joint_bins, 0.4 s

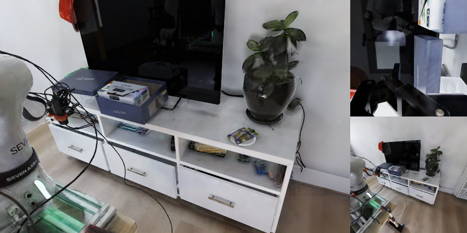R joints 92 66 -34 -111 -102 122 90, 517 403 156, 100 -1 -3, -3 0 -100, 84. Camera -187 -624 700, 72 44 -54, 48 -87 -7

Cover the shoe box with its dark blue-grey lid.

128 128 129 128 129 127 128 244
